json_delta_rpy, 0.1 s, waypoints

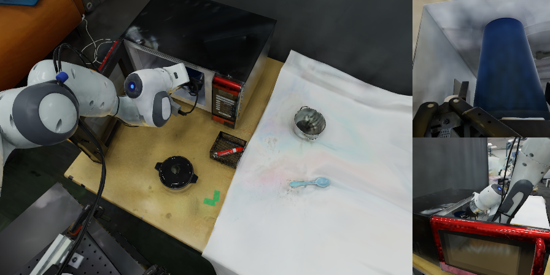R 788 239 135, 77 6 -63, -8 100 1, 89. Camera 297 -242 955, 35 29 -89, 64 -77 0

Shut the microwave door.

{"arm": {"position": {"x": 3.0, "y": 0.1, "z": 4.0}, "rotation": {"roll": 0.0, "pitch": -0.1, "yaw": -0.2}}}
